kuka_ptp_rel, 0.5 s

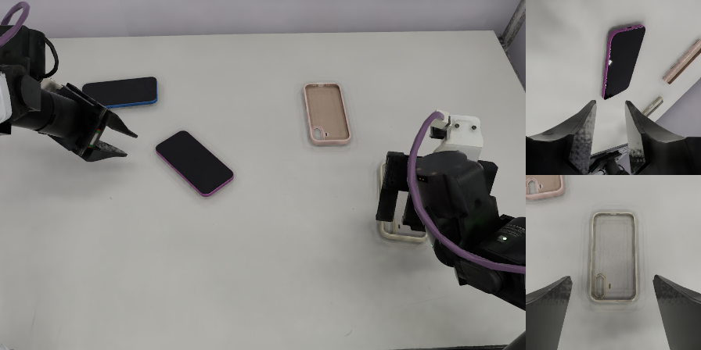R joints 32 57 22 -3 34 23, 276 -239 103, 86 -15 -49, -17 -99 0, 88. L joints 0 102 67 -25 23 -57, 402 213 99, 44 -38 -81, 62 -52 58, 31. Camera -108 24 707, 58 -5 -81, -5 -100 2

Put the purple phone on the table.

R: PTP_REL {A1 0.11, A2 0.02, A3 0.06, A4 -0.12, A5 0.19, A6 0.04}
R: GRIP(88.2)
L: PTP_REL {A1 0.05, A2 -0.16, A3 0.32, A4 -0.45, A5 0.02, A6 0.02}
L: GRIP(31.9)
